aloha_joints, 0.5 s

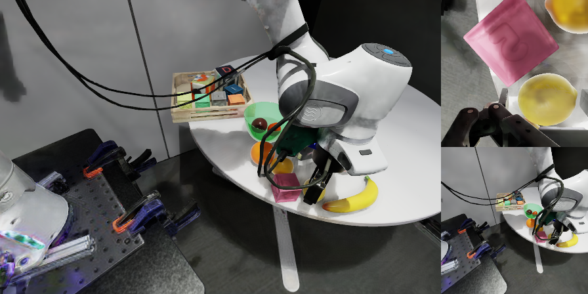R joints -7 47 -23 -106 32 147 26, 536 -314 26, 0 0 -100, 97 23 0, 80. Camera 155 -388 493, 47 53 -71, 75 -66 0
[-0.126, 0.822, -0.395, -1.855, 0.563, 2.567, 0.456, 0.91]

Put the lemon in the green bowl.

[-0.128, 0.821, -0.396, -1.854, 0.571, 2.568, 0.432, 0.29]
